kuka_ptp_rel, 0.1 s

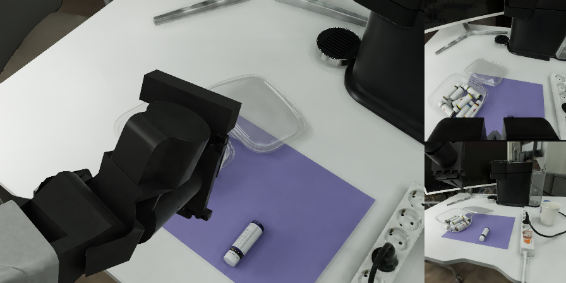R joints -7 82 66 -18 -17 -11, 411 -4 247, 82 21 -53, 24 -97 -2, 0. Camera 149 -244 819, 44 38 -81, 65 -76 0

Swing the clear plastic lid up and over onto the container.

PTP_REL {A1 -0.77, A2 3.05, A3 0.33, A4 2.72, A5 -2.74, A6 -1.24}
